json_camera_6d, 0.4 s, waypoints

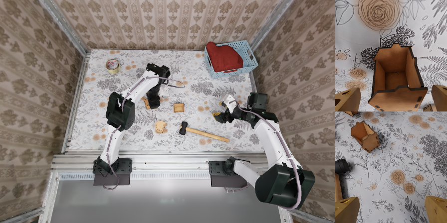R 260 -12 756, -62 -19 76, 59 -76 29, 64. L -101 -63 859, -25 44 87, 33 88 -35, 73. Camera 850, 1 -33 -94
{"right": {"position": [0.260, -0.012, 0.756], "rotation": [-0.520, -0.625, -0.582, 0.588, -0.756, 0.287], "gripper": 0.064}, "left": {"position": [-0.101, -0.063, 0.859], "rotation": [0.911, -0.200, 0.359, 0.330, 0.878, -0.348], "gripper": 0.073}}

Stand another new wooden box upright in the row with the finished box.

{"right": {"position": [0.260, -0.012, 0.756], "rotation": [-0.520, -0.624, -0.584, 0.587, -0.757, 0.287], "gripper": 0.065}, "left": {"position": [-0.103, -0.063, 0.862], "rotation": [0.920, -0.204, 0.334, 0.315, 0.893, -0.320], "gripper": 0.074}}
